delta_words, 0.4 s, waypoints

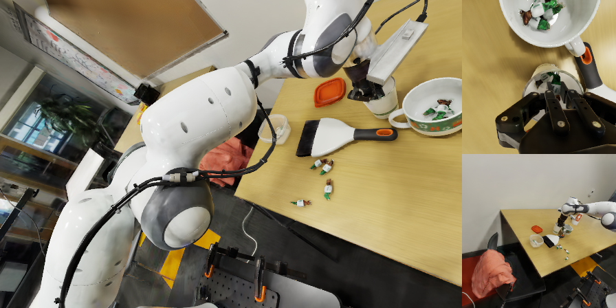R 32 555 492, 0 100 0, -81 0 -59, 17. Camera 636, -54 59 61, 74 67 0

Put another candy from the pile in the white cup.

R right 5 down 2 away 6 tipaway 1 tipright 2 close 17
